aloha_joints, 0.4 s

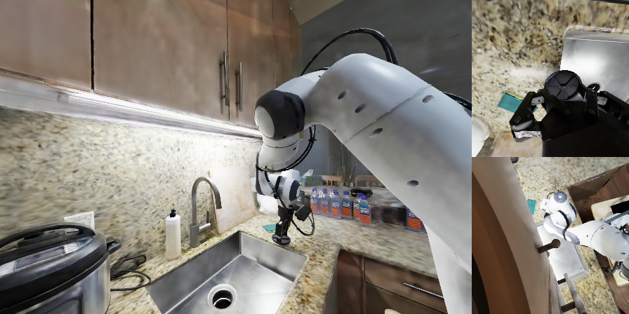R joints 11 35 -49 -122 55 140 -83, 470 -346 191, 14 6 -99, -14 99 4, 75. Camera 111 324 587, 70 -71 1, -71 -70 -2
[0.192, 0.613, -0.850, -2.122, 0.968, 2.450, -1.450, 0.84]

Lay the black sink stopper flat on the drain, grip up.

[0.324, 0.506, -0.844, -2.257, 0.996, 2.572, -1.385, 0.39]
